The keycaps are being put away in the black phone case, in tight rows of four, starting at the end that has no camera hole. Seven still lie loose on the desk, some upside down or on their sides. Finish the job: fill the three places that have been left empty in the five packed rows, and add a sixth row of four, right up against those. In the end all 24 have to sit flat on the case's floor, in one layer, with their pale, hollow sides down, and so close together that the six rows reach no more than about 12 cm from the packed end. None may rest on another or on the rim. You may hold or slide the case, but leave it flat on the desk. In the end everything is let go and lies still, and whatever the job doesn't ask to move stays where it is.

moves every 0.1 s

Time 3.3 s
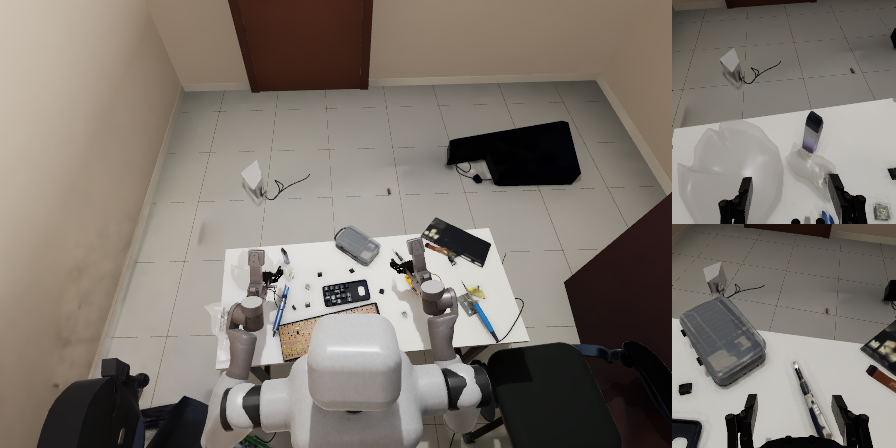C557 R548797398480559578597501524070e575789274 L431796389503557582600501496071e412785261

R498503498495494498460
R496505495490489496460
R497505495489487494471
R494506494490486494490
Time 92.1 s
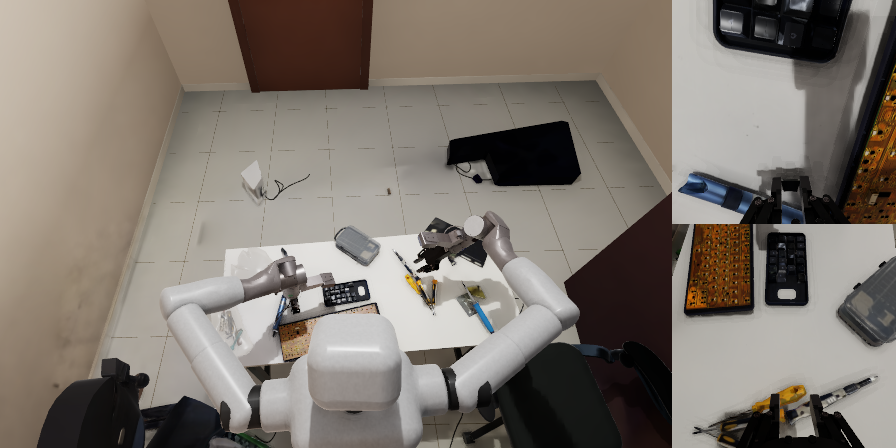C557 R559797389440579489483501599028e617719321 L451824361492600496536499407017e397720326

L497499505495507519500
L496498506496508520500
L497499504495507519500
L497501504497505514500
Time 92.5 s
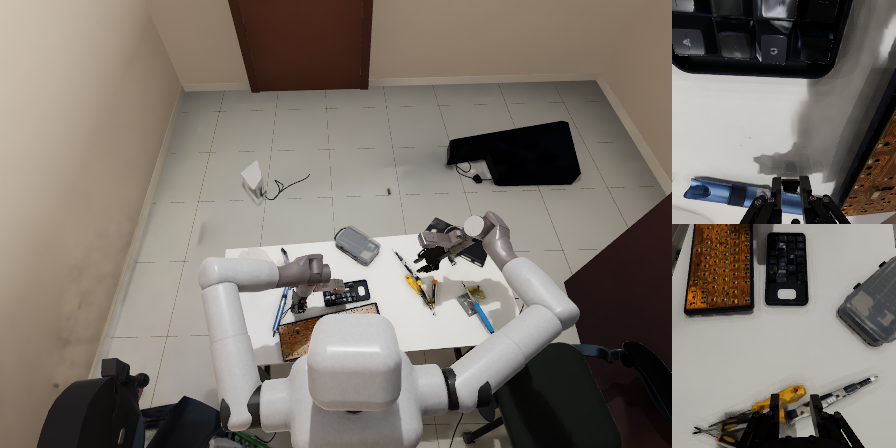C557 R559797389440579489483501599028e617719321 L450825361464593490526499403017e423708338

L497503504499504509500
L498503502500502504500
L500503501
L499502500500500500514
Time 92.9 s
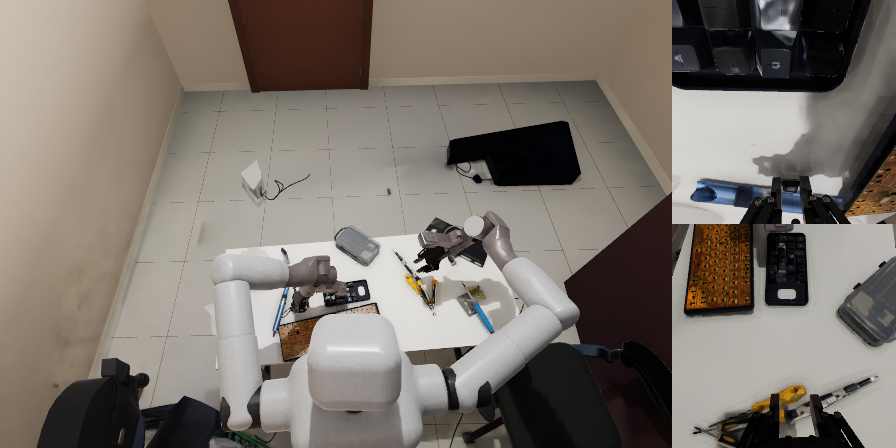C557 R559797389440579489483501599028e617719321 L450826362459591491523501403018e430708340

L499501500500499500514
L500500500500500500511
hold
hold
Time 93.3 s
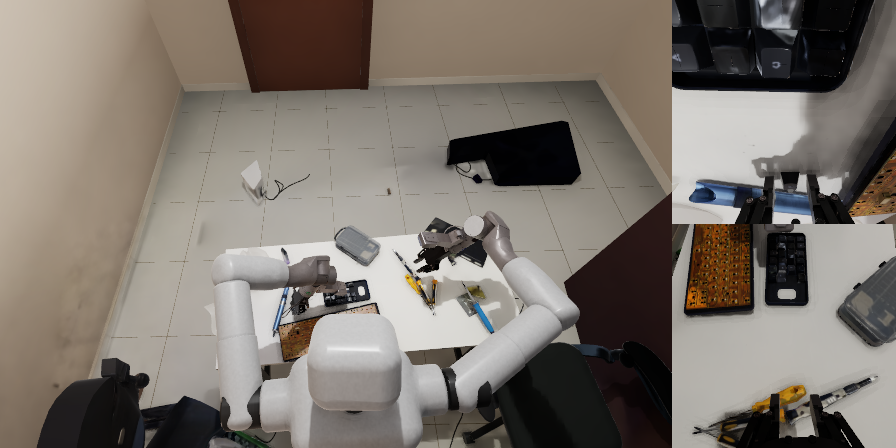C557 R559797389440579489483501599028e617719321 L450826362459591490524500403030e430708340

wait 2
L500499500502500492500
L501498500504500484500
L499498500505499481500
L500499499505499481500
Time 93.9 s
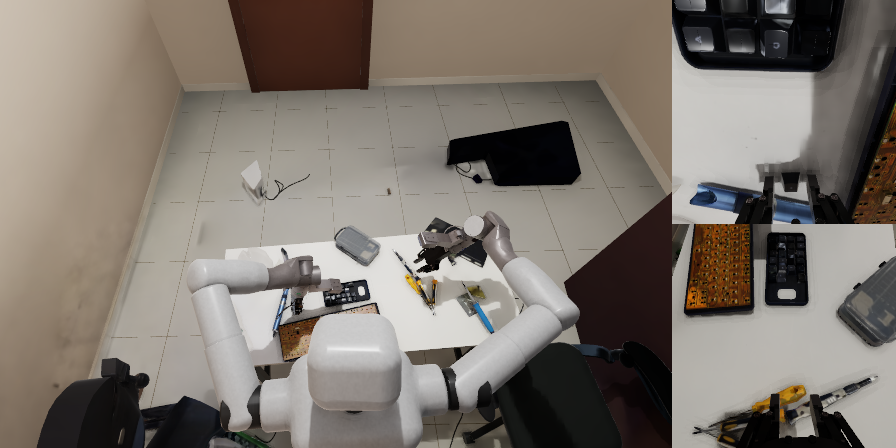C557 R559797389440579489483501599028e617719321 L450826362479598495523500403030e415706335

L499499499505499481500
L499499499505499481500
L497500499503499489500
L497500498e488506492
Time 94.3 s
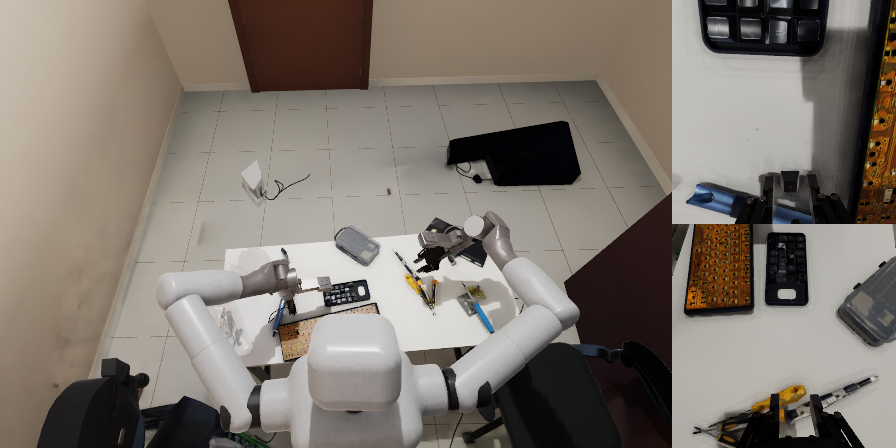C557 R559797389440579489483501599028e617719321 L450826362499600501524501403030e401705327

Le495506498
hold
hold
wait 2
L499501500499502500500
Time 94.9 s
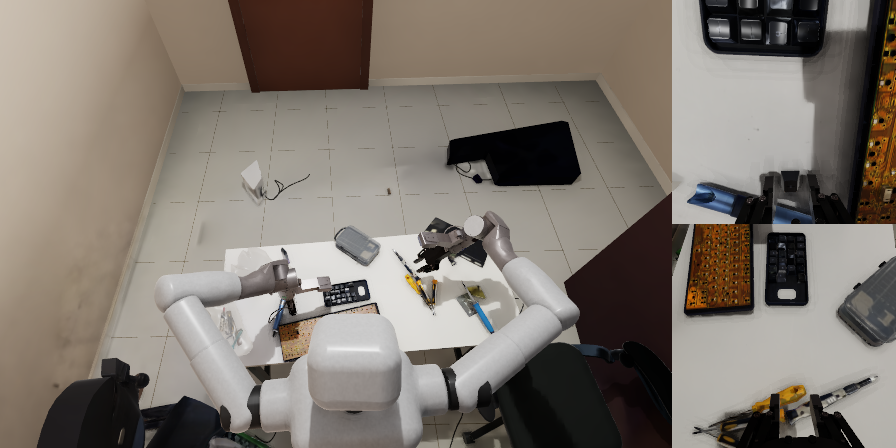C557 R559797389440579489483501599028e617719321 L450826362500600500523500403030e400706326

L497502500500505500500
L496501501501504501500e493508496
Le492511496
L502501498499500499479
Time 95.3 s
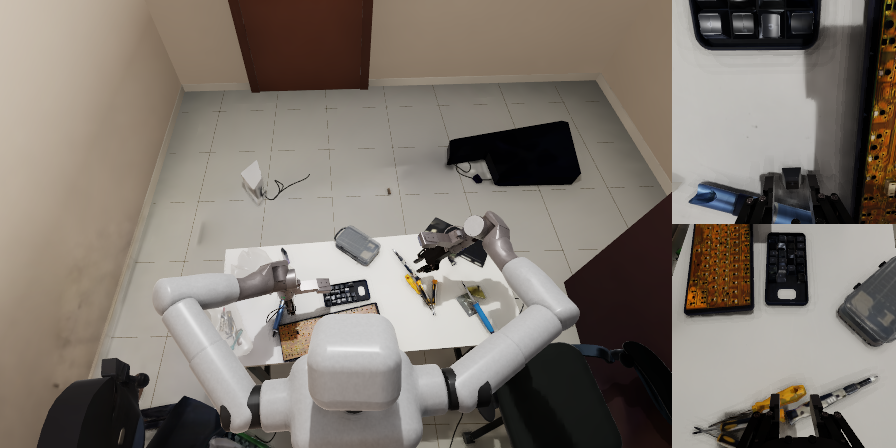C557 R559797389440579489483501599028e617719321 L449826362499600501519501402027e398708326

L502501499499500499479
L500500501500500499487
L500500501
hold
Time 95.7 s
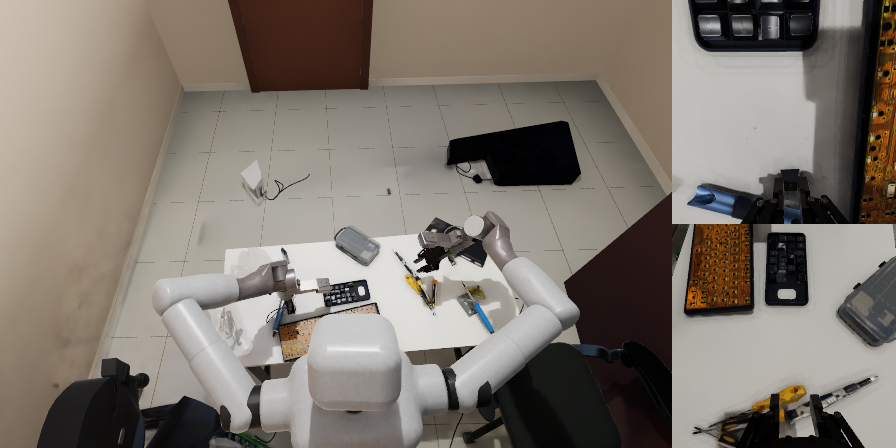C557 R559797389440579489483501599028e617719321 L449826362500600501520501402013e398709325

hold
L500500500500501500506
hold
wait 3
L500492500
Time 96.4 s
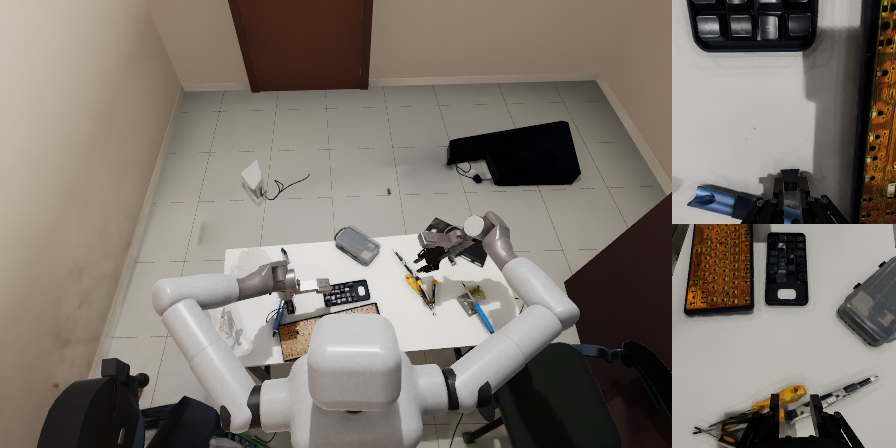C557 R559797389440579489483501599028e617719321 L449826362500600501519501402013e398709325

L500484500
L512484505
L523488509
L532494512e517509515
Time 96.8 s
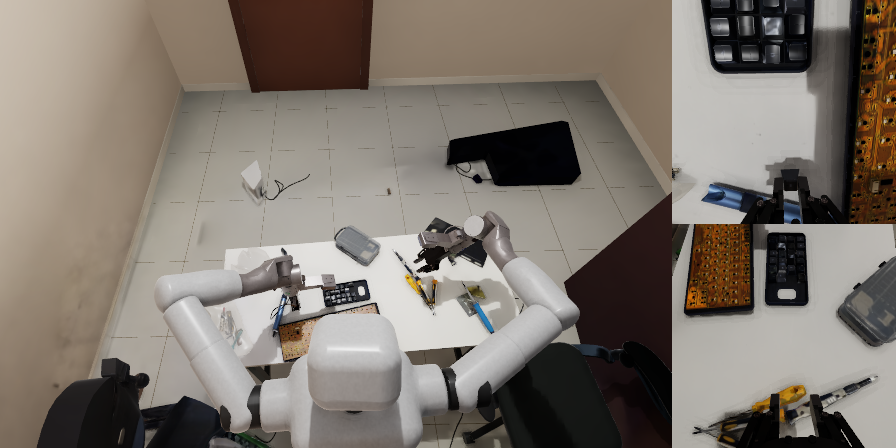C557 R559797389440579489483501599028e617719321 L455820364500600500519500402013e401706327

L534498514e522511518
L535500512
L534500513
L535501513
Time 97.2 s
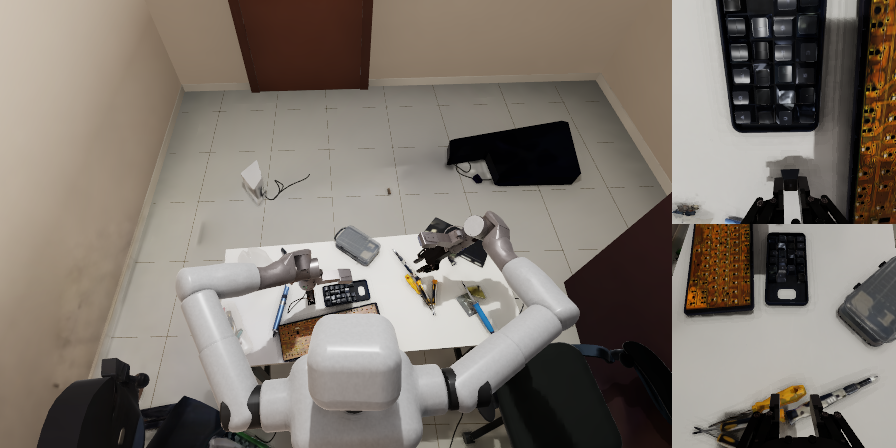C557 R559797389440579489483501599028e617719321 L469820368500600500519500402013e410710334

L535501513
L534500512e535499514
L535500512e537497513
L532500515
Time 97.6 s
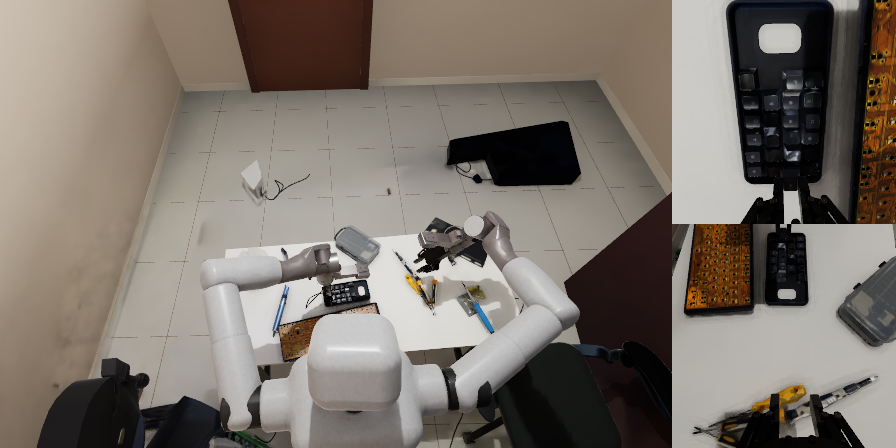C557 R559797389440579489483501599028e617719321 L481820372500600500519500402013e422710338

L531500514500501501500
L529500511
L525500510
L520501508
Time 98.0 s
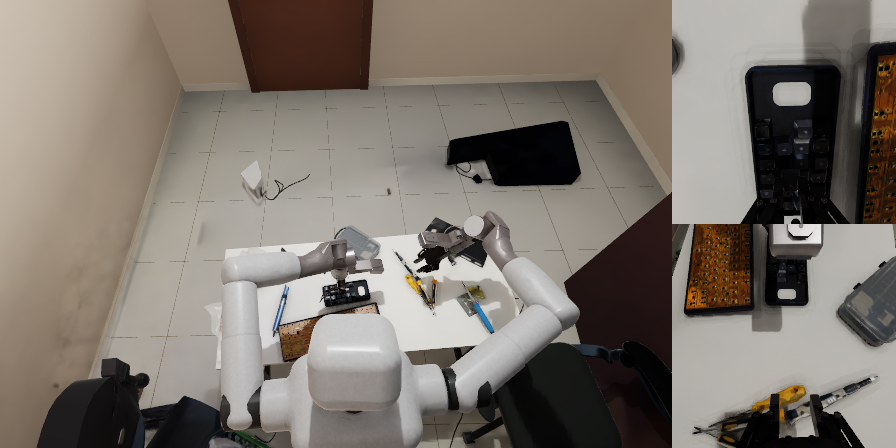C557 R559797389440579489483501599028e617719321 L494820377499600500518500402013e435712341

L514501505
L511502504
L510503503
L509503502
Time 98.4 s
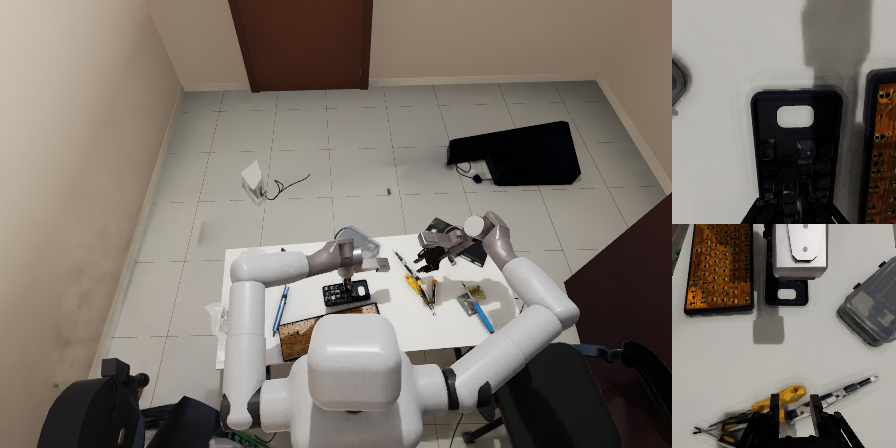C557 R559797389440579489483501599028e617719321 L498821378499600500518500402013e439713342

L507502502e510499500
L507502503e509499500
L506502504
L506502504
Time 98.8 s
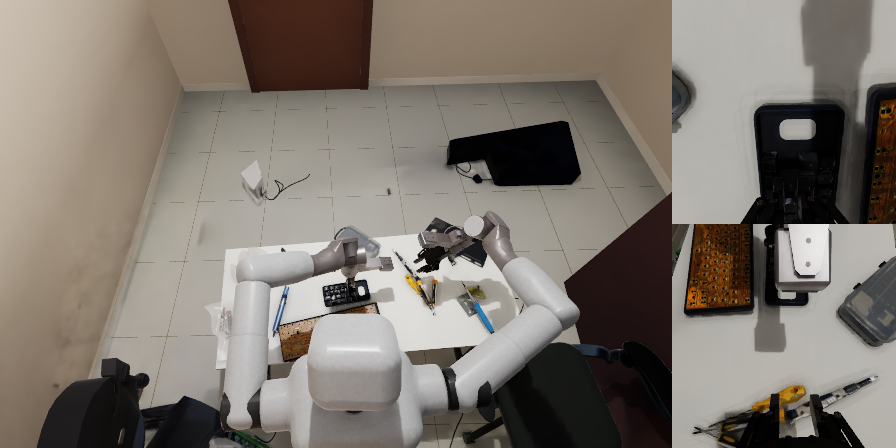C557 R559797389440579489483501599028e617719321 L501821379499600500518500402013e443714342

L504502501
L502501501
hold
hold
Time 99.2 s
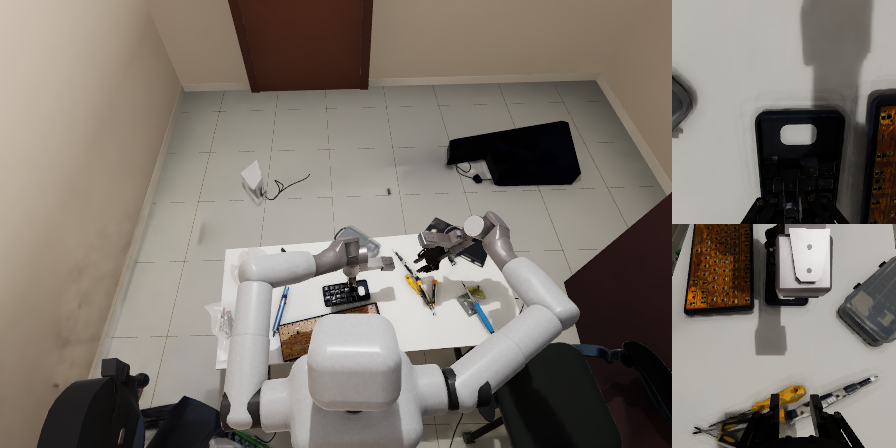C557 R559797389440579489483501599028e617719321 L502822379499600500518500402013e444714342

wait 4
L501502500
L503502501
L502503501
L501503500
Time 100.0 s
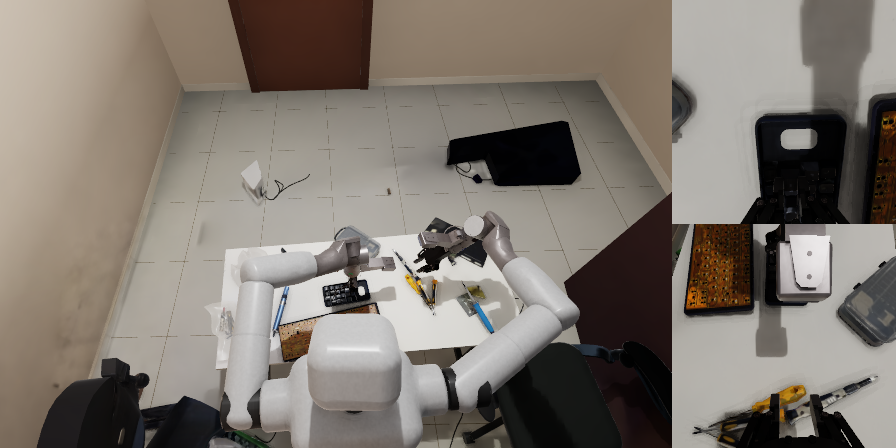C557 R559797389440579489483501599028e617719321 L503823380499600500518500402013e445715342

L500504500
L500504500
L499504500
L498504500
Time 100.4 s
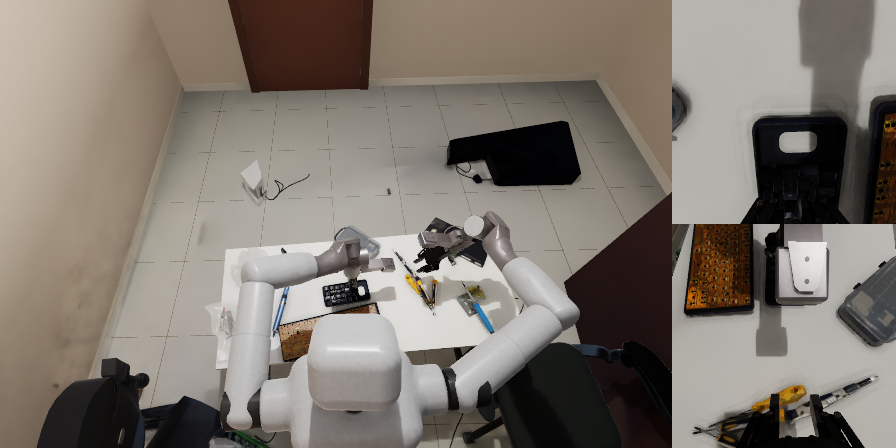C557 R559797389440579489483501599028e617719321 L503824379499600500518500402013e445716342

L498502501
hold
hold
hold
L500499501500501500514
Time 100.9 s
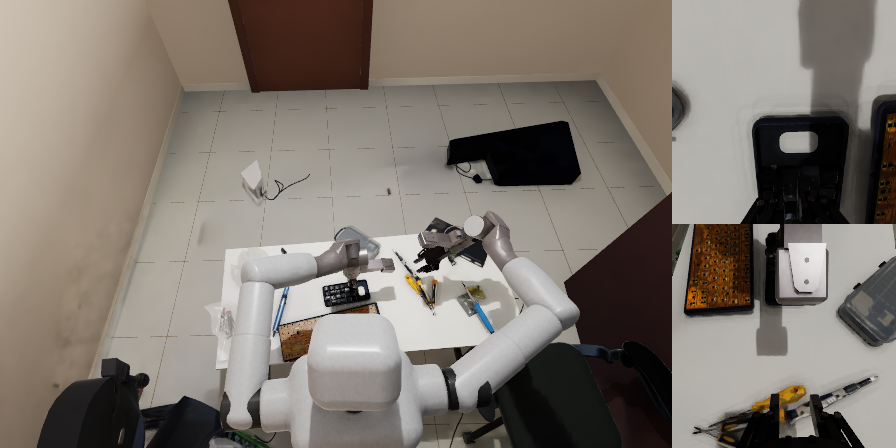C557 R559797389440579489483501599028e617719321 L503825379499600500518500402013e445716342

L500498500500501500507
L500491500
L500485500
L490477499500500499508
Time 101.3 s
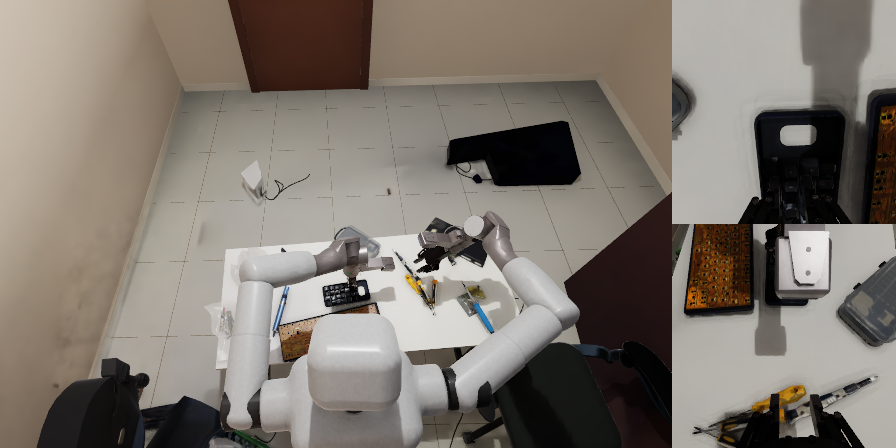C557 R559797389440579489483501599028e617719321 L502821379499600500517500401021e443713342

L479473496500500499508
L469479495501500500505
L467487494
L469493493
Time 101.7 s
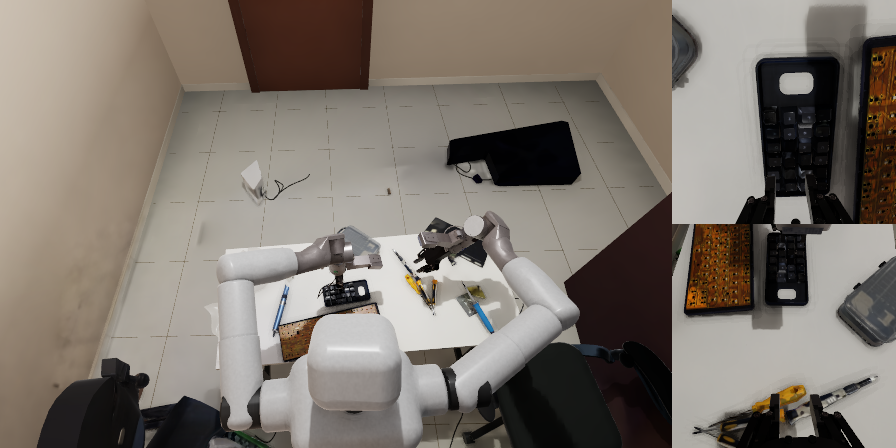C557 R559797389440579489483501599028e617719321 L491814378500600500517500402027e433706340

L470494494
L473494495
L476494496
L481495496
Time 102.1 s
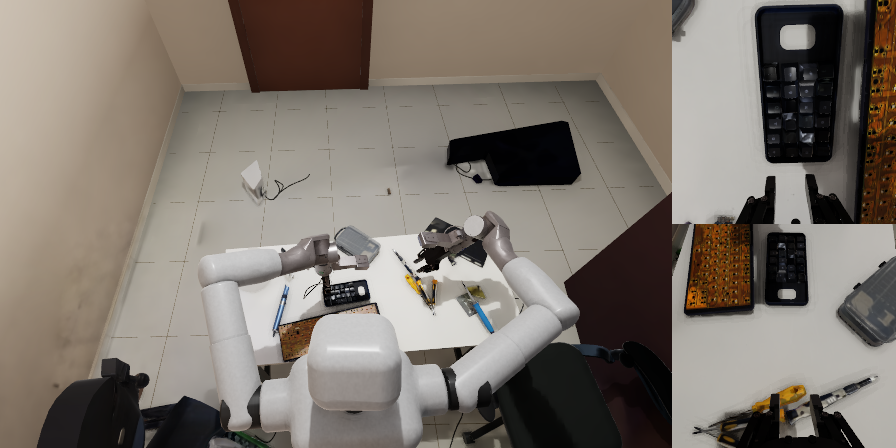C557 R559797389440579489483501599028e617719321 L480812376500600501517501401027e424703337

L487497496
L490497497e496491496
L491497498e497491496
L491496499
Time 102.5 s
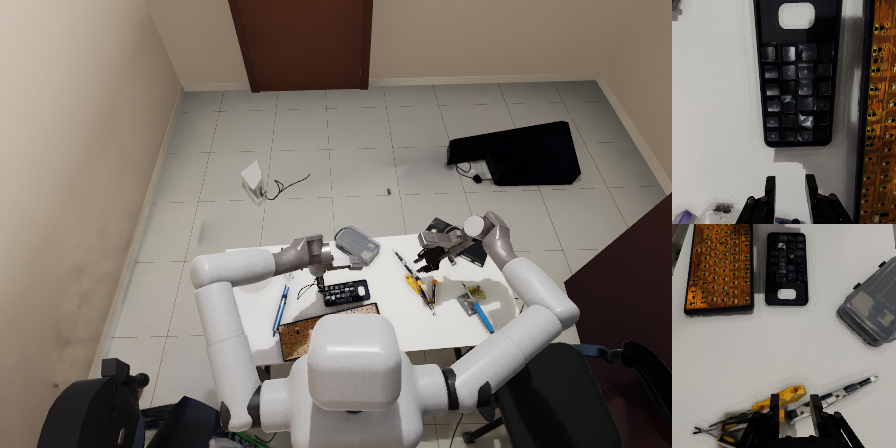C557 R559797389440579489483501599028e617719321 L475811375500600501517501402027e421699336

L492497498
L493497498
L493497498
L494497498
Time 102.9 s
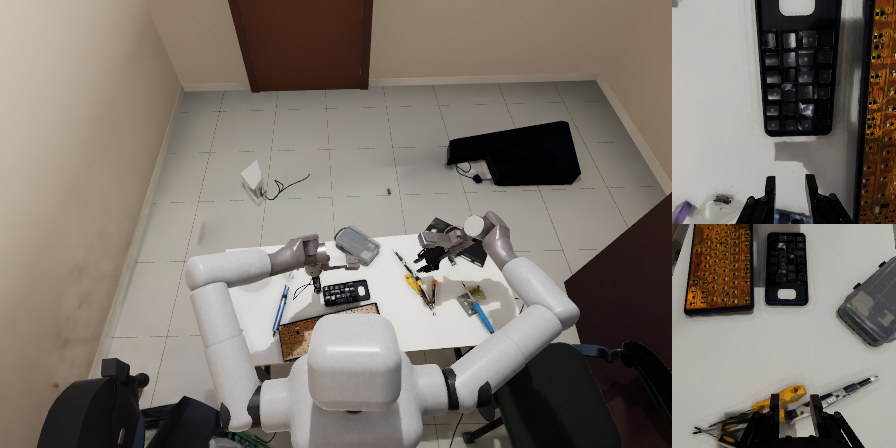C557 R559797389440579489483501599028e617719321 L472810375500600501517501402027e418698335

L496499499
hold
hold
hold
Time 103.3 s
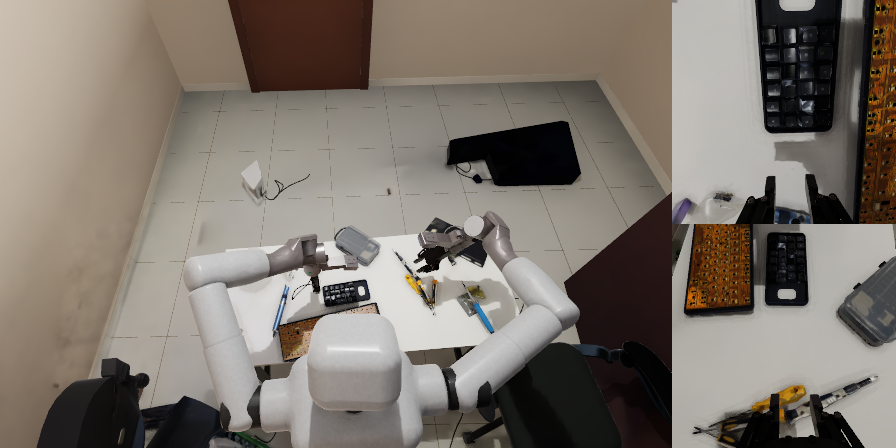C557 R559797389440579489483501599028e617719321 L472809375500600501517501401027e418698334

hold
hold
hold
hold
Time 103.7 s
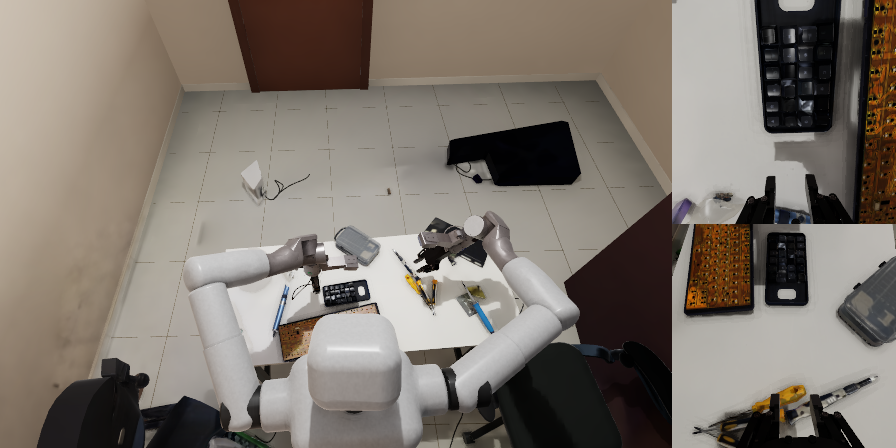C557 R559797389440579489483501599028e617719321 L472809375500600501517501401027e418698334

hold
hold
hold
hold
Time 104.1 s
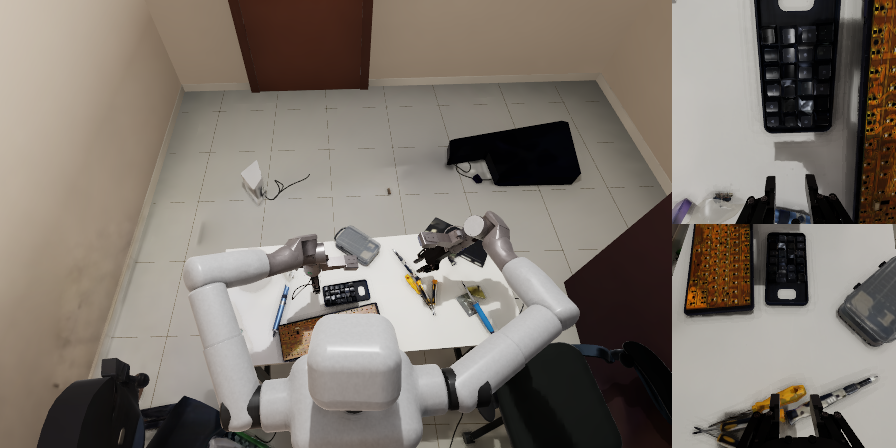C557 R559797389440579489483501599028e617719321 L472809375500600501517501401027e418698334

hold
hold
hold
hold
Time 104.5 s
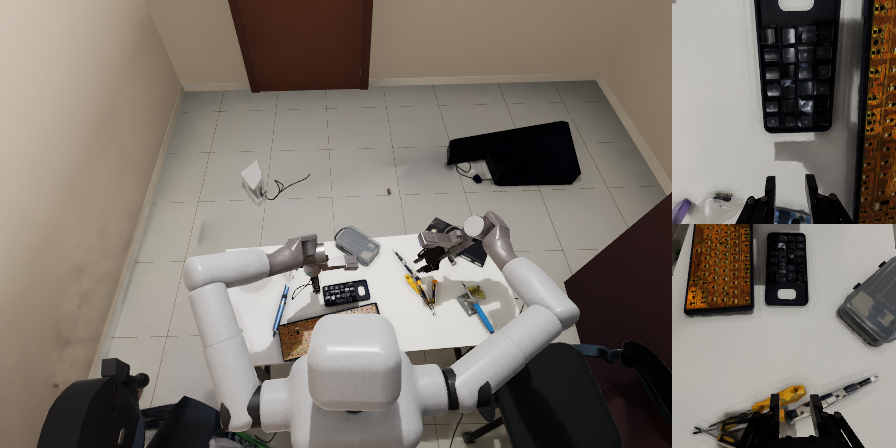C557 R559797389440579489483501599028e617719321 L472809375500600501517501401027e418698334

done
